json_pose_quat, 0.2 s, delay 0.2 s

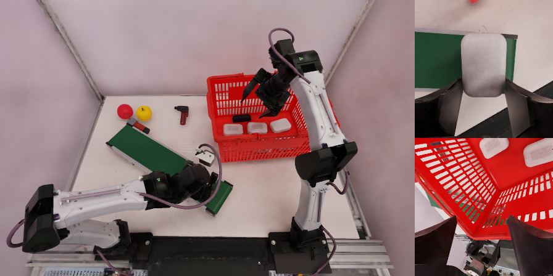R 388 -155 289, 37 26 -89, -48 -77 -43, 78. L 165 21 144, 60 -41 -69, -50 -86 8, 60. Camera -140 -8 872, 56 2 -83, 0 -100 -2
{"right": {"position": [0.388, -0.155, 0.289], "rotation": [0.185, -0.929, 0.284, -0.144], "gripper": 0.078}, "left": {"position": [0.165, 0.021, 0.144], "rotation": [0.137, 0.891, -0.226, 0.370], "gripper": 0.060}}

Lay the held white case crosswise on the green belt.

{"right": {"position": [0.430, -0.198, 0.254], "rotation": [0.079, -0.901, 0.378, -0.201]}, "left": {"position": [0.163, 0.014, 0.121], "rotation": [0.142, 0.882, -0.251, 0.373], "gripper": 0.019}}
